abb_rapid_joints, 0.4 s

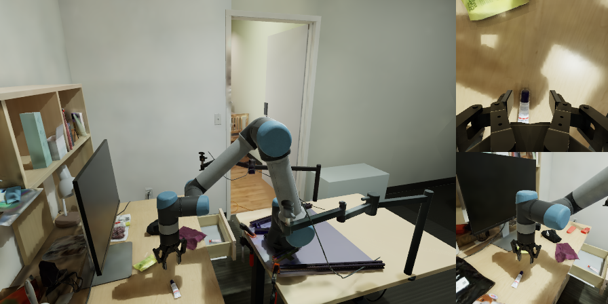R joints -188 -72 114 -133 -89 65, 535 63 84, 0 1 -100, -95 -30 -1, 48. Camera 556 931 813, -27 -91 -30, -96 29 0
MoveAbsJ [-188.0,-71.8,114.4,-132.5,-89.3,64.7], vmax, fine, tool0;
g_MoveTo 47.9;

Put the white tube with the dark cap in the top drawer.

MoveAbsJ [-181.9,-71.2,112.9,-131.8,-89.9,75.8], vmax, fine, tool0;
g_MoveTo 47.7;
